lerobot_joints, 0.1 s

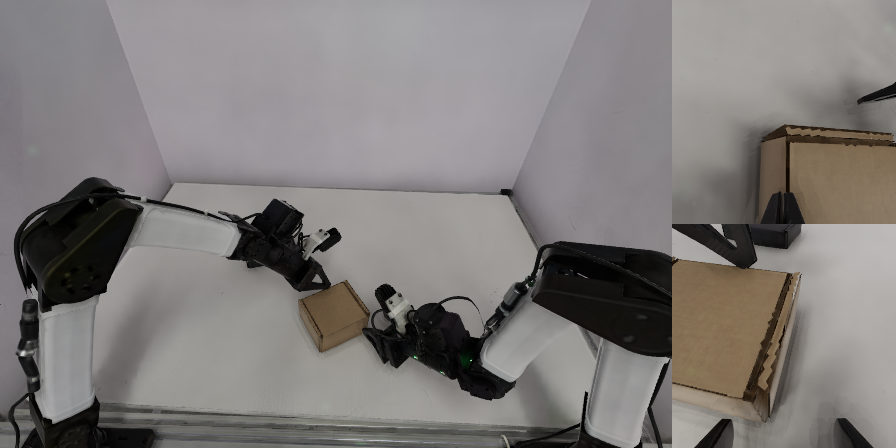R joints 58 108 24 56 14 7, 244 -87 35, 66 59 -46, 67 -74 1, 57. L joints -41 114 72 -12 27 1, 319 29 72, 11 -68 -73, -80 -49 34, 0. Camera -172 1 675, 75 1 -66, 2 -100 1
{"right_j1.pos": 58.1, "right_j2.pos": 107.6, "right_j3.pos": 23.7, "right_j4.pos": 55.8, "right_j5.pos": 14.2, "right_j6.pos": 7.0, "right_grip.pos": 64, "left_j1.pos": -40.5, "left_j2.pos": 114.5, "left_j3.pos": 72.2, "left_j4.pos": -11.7, "left_j5.pos": 26.6, "left_j6.pos": 1.3, "left_grip.pos": 0}

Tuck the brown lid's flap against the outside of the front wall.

{"right_j1.pos": 51.8, "right_j2.pos": 104.1, "right_j3.pos": 23.2, "right_j4.pos": 55.3, "right_j5.pos": -3.8, "right_j6.pos": -2.4, "right_grip.pos": 89, "left_j1.pos": -40.5, "left_j2.pos": 114.5, "left_j3.pos": 72.2, "left_j4.pos": -11.7, "left_j5.pos": 26.6, "left_j6.pos": 1.3, "left_grip.pos": 0}
